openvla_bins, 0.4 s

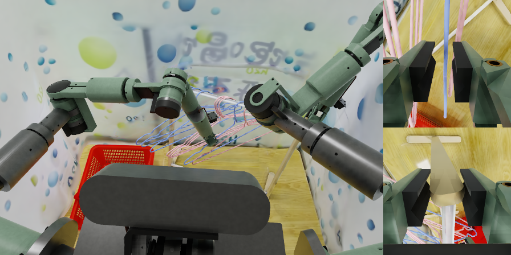R 340 -13 842, -21 70 68, -35 60 -72, 26. L 56 37 940, 28 46 84, 49 69 -54, 15. Camera 1091, 1 -62 -78

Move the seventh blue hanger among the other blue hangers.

128 128 128 128 128 128 0 131 134 137 128 128 128 58
